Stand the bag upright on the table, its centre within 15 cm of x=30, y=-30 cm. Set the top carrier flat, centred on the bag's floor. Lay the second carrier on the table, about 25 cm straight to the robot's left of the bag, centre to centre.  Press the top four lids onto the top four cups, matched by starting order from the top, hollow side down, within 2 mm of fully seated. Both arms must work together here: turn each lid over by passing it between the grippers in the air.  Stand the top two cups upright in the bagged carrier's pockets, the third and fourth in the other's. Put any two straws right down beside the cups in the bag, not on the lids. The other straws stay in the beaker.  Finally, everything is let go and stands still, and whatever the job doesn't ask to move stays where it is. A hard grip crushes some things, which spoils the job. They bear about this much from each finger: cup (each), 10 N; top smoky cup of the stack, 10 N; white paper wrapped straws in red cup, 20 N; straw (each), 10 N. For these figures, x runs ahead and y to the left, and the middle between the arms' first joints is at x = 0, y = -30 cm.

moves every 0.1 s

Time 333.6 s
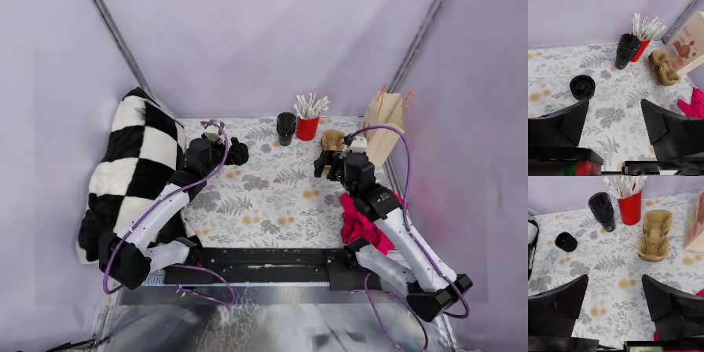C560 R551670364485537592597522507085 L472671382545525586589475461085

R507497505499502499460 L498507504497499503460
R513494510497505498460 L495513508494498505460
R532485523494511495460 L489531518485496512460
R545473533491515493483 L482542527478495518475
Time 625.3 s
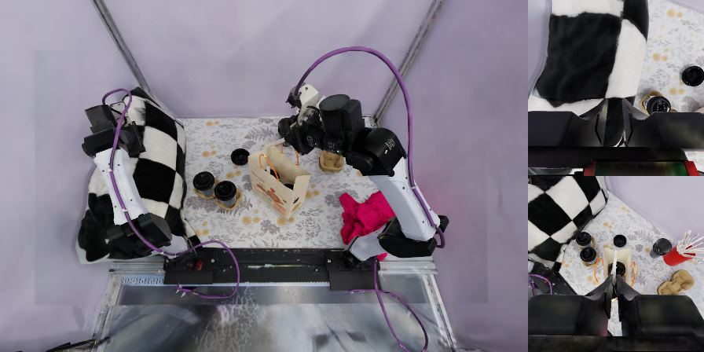C560 R512627355437541566572498570005 L388663376478570567595500531024

R503504493498499498500
R503503494
R503501495
R502499497
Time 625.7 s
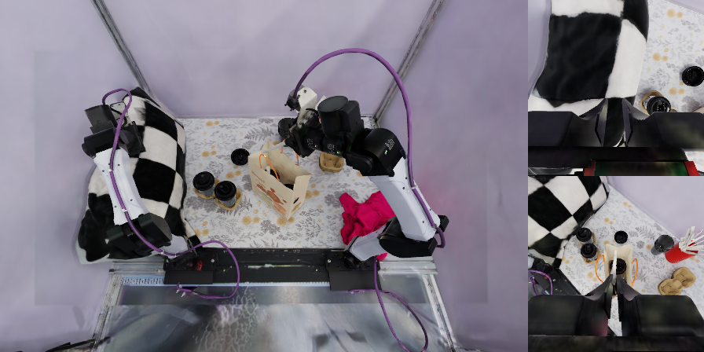C560 R513628354437544564571498570005 L388663376478570567595500531024

R502498498
R501497499
R501498500
hold
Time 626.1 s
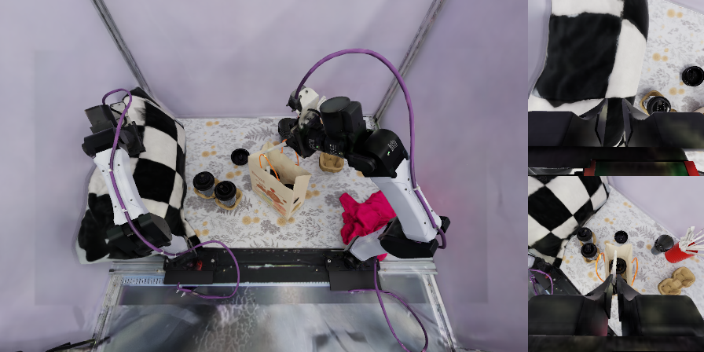C560 R513628353437544564571498571005 L388663376478570567595500531024

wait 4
R495510506495500499500
R491520511490500498500
R487536512484499494500
R485550512479499489500
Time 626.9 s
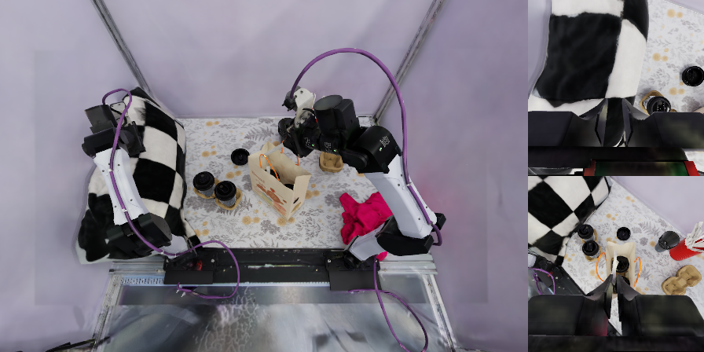C560 R511633355438550561571502571005 L388663376478570567595500531024

R487558508477498487500
R490558504477498487500
R495557501478498488500
R497558501479498489500
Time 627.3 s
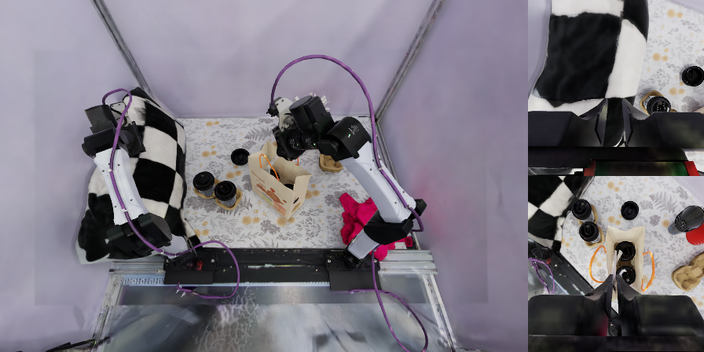C560 R507648358444568548570507571005 L388663376478570567595500531024

R499558500482498490500
R499556499485498492500
R499549498490498494500
R498541500494499497500
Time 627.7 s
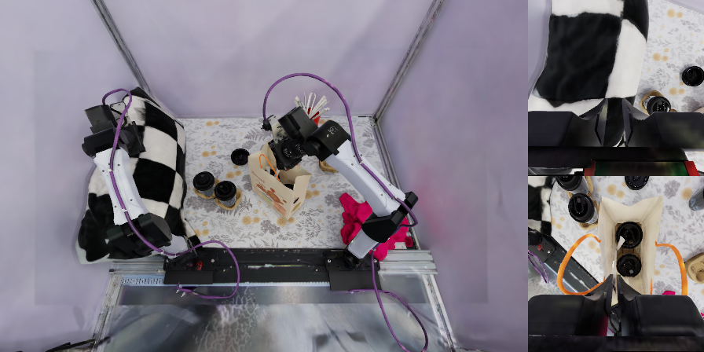C560 R508667356453581535570511570005 L388663376478570567595500531024

R497529501
R497520501500499502500
R497510502502499504500
R496506503502499504500
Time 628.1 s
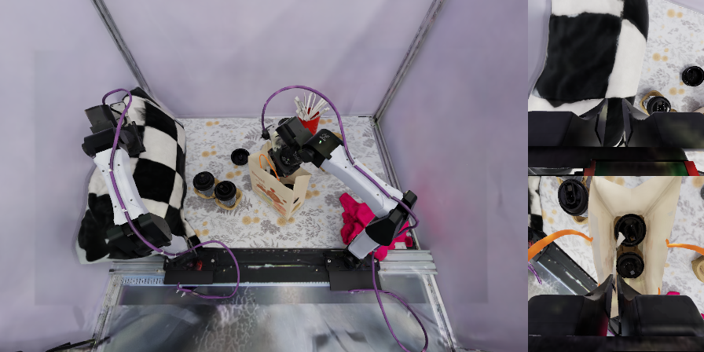C560 R508675356454583533571511570005 L388663376478570567595500531024

R497502502501499503500
R497499502
R498498502
R499498501
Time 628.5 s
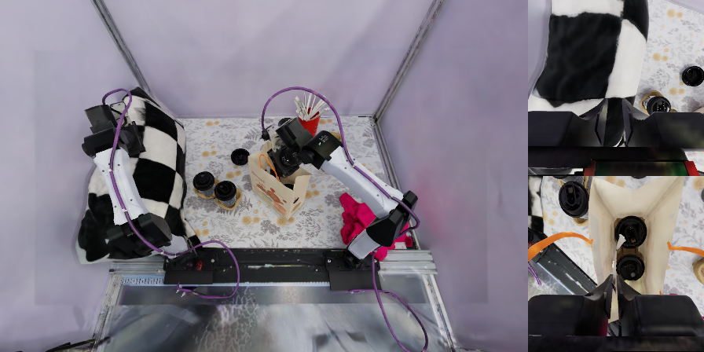C560 R508676356453582534570512570005 L388663376478570567595500531024

hold
hold
hold
hold
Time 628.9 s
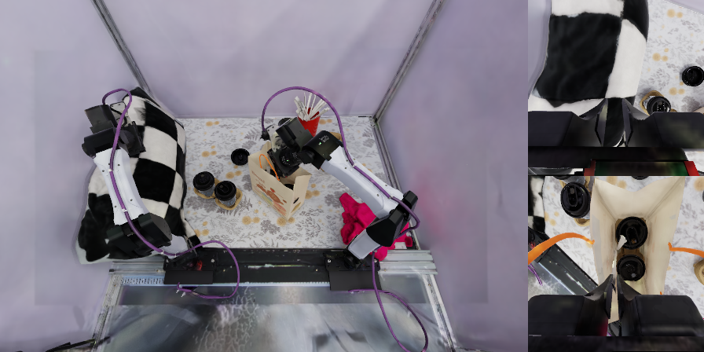C560 R507676356452581533570512571005 L388663376478570567595500531024

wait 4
R500501501
R499503501499500499500
R497507503498500497500
R496512505496499495500
R494517506495499494500
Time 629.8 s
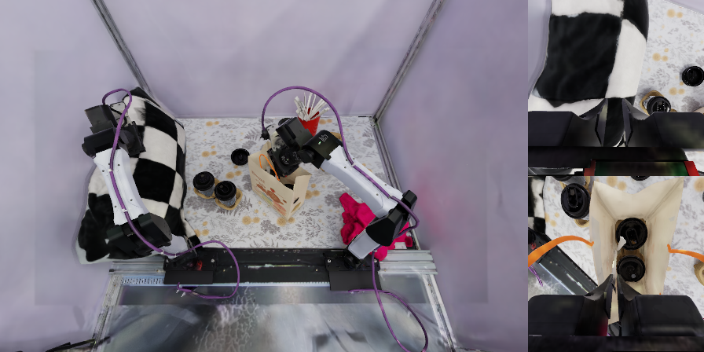C560 R507676357452581533570513570005 L388663376478570567595500531024

R493522507494499493500
R495525505494499493500
R496524505494499494500
R495524505495498494500
